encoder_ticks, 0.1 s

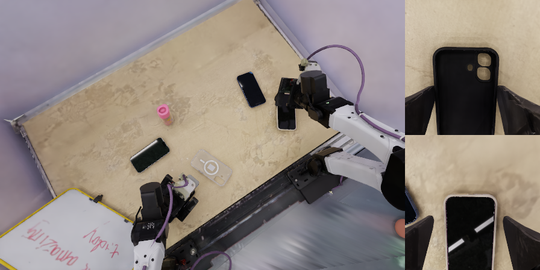R joints -12 71 27 -9 11 21, 264 -384 42, 53 -32 -79, -57 -82 -6, 89. L joints -25 72 27 -22 25 41, 181 162 24, 13 -54 -83, -95 -31 6, 75. Camera 185 62 837, 17 -11 -98, -54 -84 0
1915,2857,2359,1949,2169,2282,89,1768,2867,2357,1801,2335,2512,75

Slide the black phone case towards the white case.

1915,2856,2357,1954,2170,2283,90,1741,2884,2363,1849,2305,2452,62
